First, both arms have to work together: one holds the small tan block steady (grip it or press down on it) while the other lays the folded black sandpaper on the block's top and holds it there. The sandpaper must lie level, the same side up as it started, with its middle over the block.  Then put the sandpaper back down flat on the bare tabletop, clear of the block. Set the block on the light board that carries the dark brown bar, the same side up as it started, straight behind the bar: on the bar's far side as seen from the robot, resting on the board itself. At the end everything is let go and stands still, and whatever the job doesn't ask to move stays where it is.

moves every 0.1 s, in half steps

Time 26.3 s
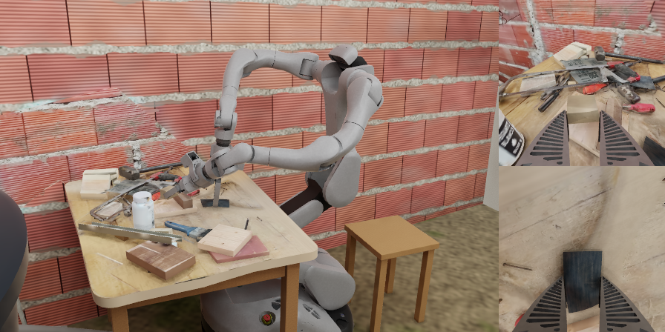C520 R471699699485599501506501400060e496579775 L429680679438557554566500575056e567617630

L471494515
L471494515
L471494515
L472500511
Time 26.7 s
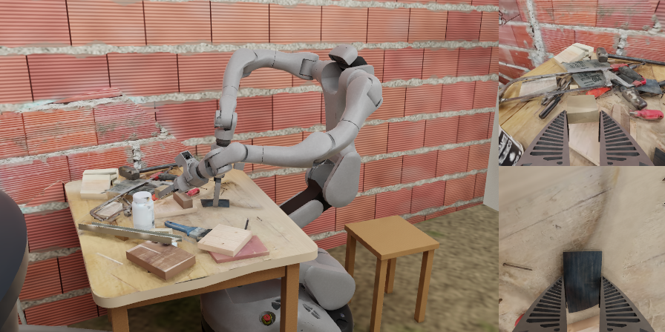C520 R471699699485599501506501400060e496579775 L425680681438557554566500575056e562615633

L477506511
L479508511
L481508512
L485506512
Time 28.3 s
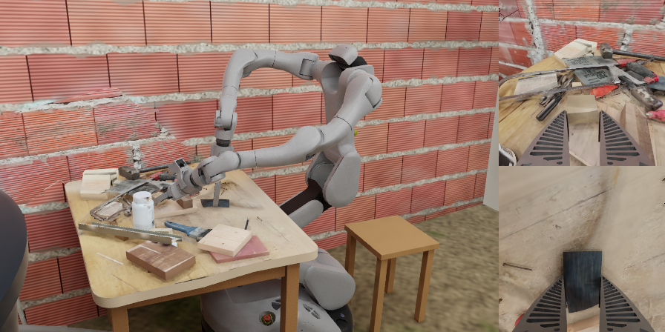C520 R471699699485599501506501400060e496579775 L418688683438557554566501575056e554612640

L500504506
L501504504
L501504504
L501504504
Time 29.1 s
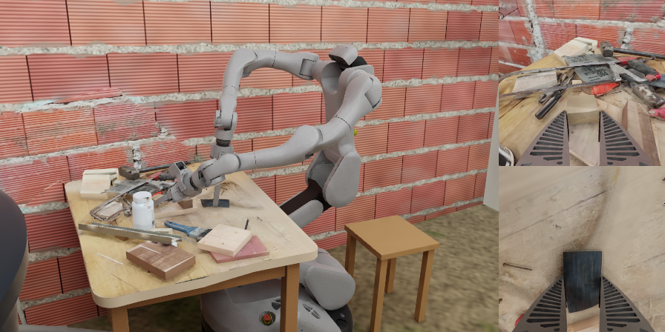C520 R471699699485599501506501400060e496579775 L418690683438557554566501575055e553612642

L500504506
L500502506
L501498504
L501498504
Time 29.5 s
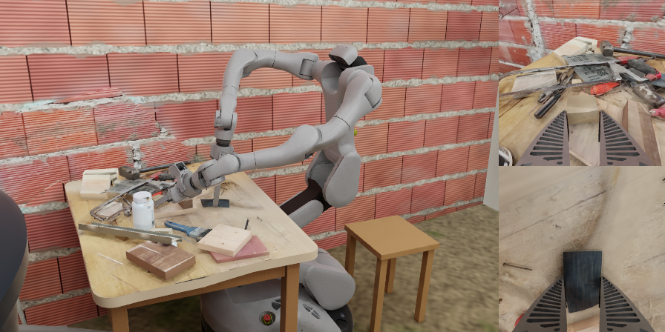C520 R471699699485599501506501400060e496579775 L418691683438557554566501575055e552612642

L501498504
L501498504
hold
hold
R500500500500500500519 L500500500498500499514
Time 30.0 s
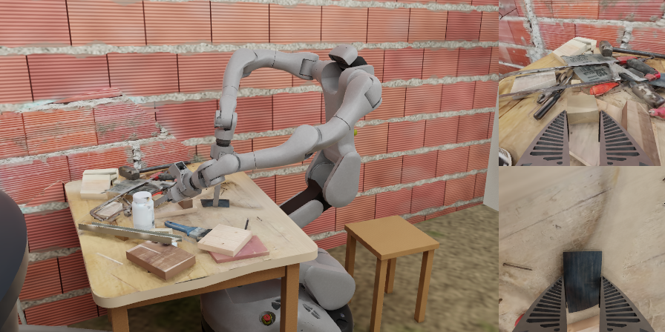C520 R471699699485599501506501400063e496579775 L418690684438557554567501575057e552612642

R500500500500500500519 L500500500498500499511
R500500500500500500512 L501502498501500498507
L501504496
hold
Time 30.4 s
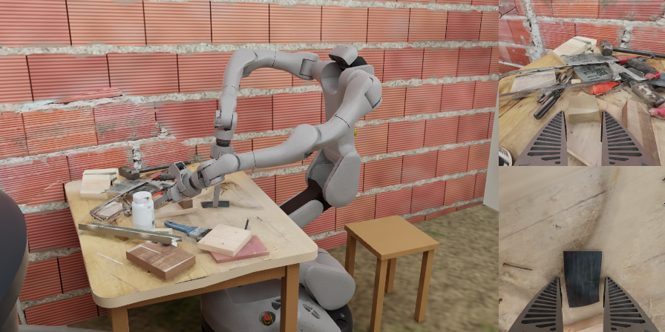C520 R471699699485599501506501400077e496579775 L418691683439557554567501575064e552611643

hold
hold
R500480500 L503480497
R499460502 L506460494
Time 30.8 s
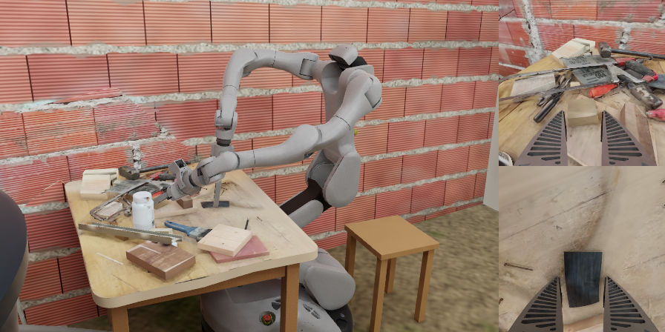C520 R471698700485599501506502400077e496577776 L418687684439557554567502574064e553611641

R500434513 L514440486
R501418520 L519428482
R502416530 L525422479
R503420537 L528424481
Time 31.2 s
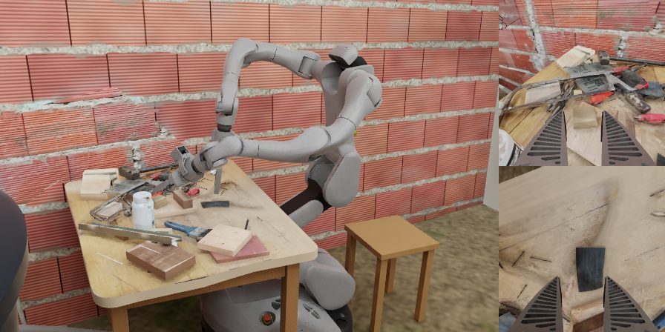C520 R472684705485599501506502400077e496568782 L422673679438558553567503574064e559611633

R503434533 L527440484
R501446526 L523452489
R501470515 L513474498
R500486506 L507490505
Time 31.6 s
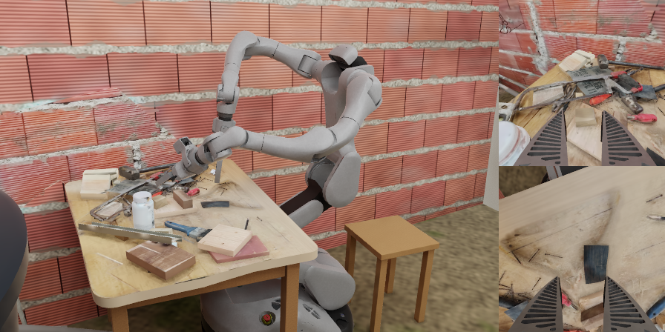C520 R472676709485599500506501400077e497562788 L425666676438558553567503574064e563609629

R501496503e503488499 L503494510
R501496503e503488497 L503494510
R499496497 L505494510
L503494510
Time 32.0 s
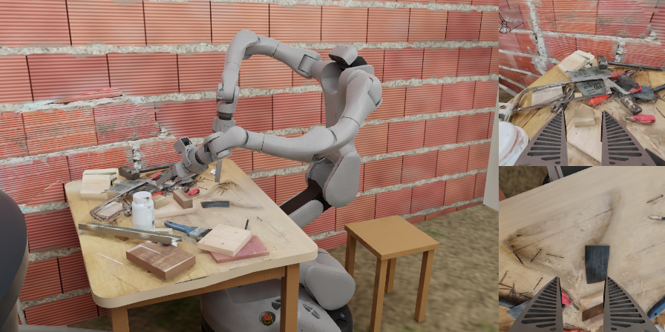C520 R473676709485599501506502400077e497561788 L425666677439558554567502574064e563609629

L502496507
L501498504
hold
hold
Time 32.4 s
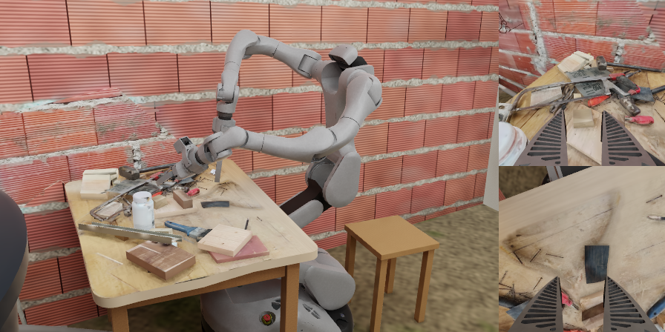C520 R473676709485599501506501400077e497561788 L425666677439558554567501574064e563609629

hold
hold
hold
hold
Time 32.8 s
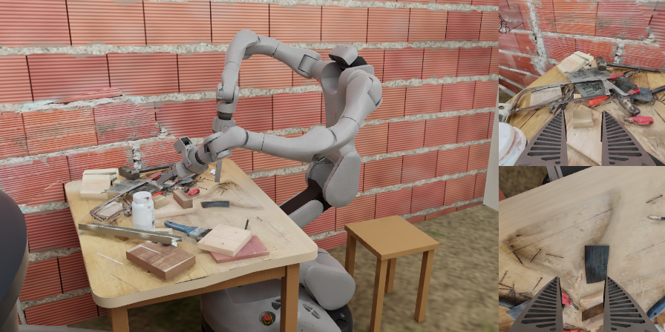C520 R473676709485599501506501400077e497561788 L425666677439557554567501574064e563609629

hold
hold
hold
hold
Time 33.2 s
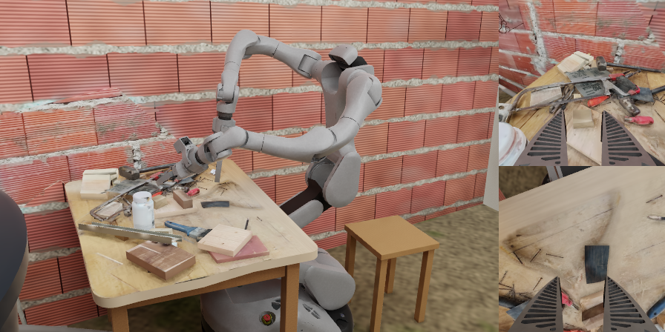C520 R473676709485599501506501400077e497561788 L425666677439557554567501574064e563609629

hold
hold
hold
hold
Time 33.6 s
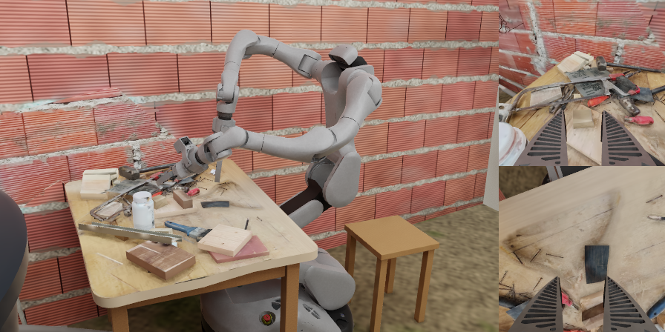C520 R473676709485599501506501400077e497561788 L425666677439557554567501574064e563609629

done
